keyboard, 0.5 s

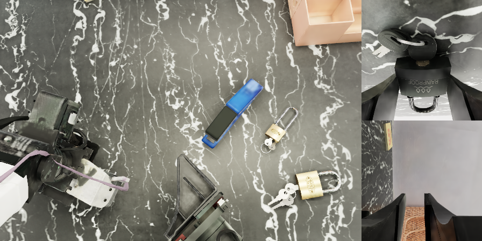R 3 608 76, -70 1 72, -2 -100 -1, 23. L -234 725 113, -6 99 12, -42 8 -90, 55. Camera 750, 1 97 24, 100 -1 0

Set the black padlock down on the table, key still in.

R> d1 w1 x1 L> a2 f5 s8 k10 q1 l12 x41
